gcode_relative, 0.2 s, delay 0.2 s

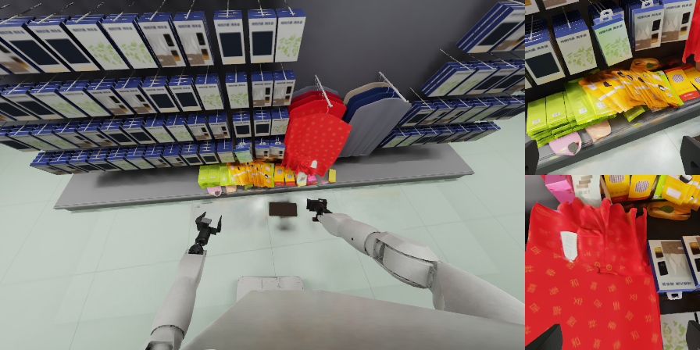R 602 -275 567, 76 5 -65, 0 100 8, 74. L 465 336 666, 95 -16 -27, -21 -96 -16, 89. Base. Camera 158 57 1583, 53 0 -85, 0 -100 0

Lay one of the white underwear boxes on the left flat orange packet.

T1 G91 G1 X-0.7 Y-5.0 Z-6.9 A-2.1 B0.2 C1.6 S73.6
T2 G91 G1 X-3.2 Y1.0 Z-5.5 A-0.1 B-0.5 C-0.5 S88.9
